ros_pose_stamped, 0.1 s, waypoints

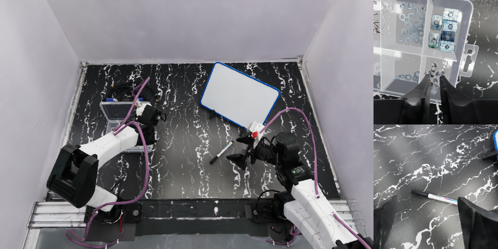R 205 -142 135, 50 82 -27, 85 -52 -2, 77. L 282 205 53, 53 16 -83, 15 -98 -10, 12. Camera -182 29 957, 51 0 -86, 0 -100 -1
right_pose: {position: {x: 0.2046, y: -0.1421, z: 0.1349}, orientation: {x: -0.700, y: -0.383, z: -0.522, w: 0.302}}
right_gripper: {position: 0.0773}
left_pose: {position: {x: 0.2822, y: 0.2046, z: 0.0532}, orientation: {x: -0.956, y: -0.059, z: -0.279, w: 0.068}}
left_gripper: {position: 0.0125}

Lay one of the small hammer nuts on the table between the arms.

right_pose: {position: {x: 0.2046, y: -0.1421, z: 0.1349}, orientation: {x: -0.700, y: -0.383, z: -0.521, w: 0.303}}
right_gripper: {position: 0.0778}
left_pose: {position: {x: 0.2875, y: 0.2079, z: 0.0415}, orientation: {x: -0.957, y: -0.057, z: -0.276, w: 0.070}}
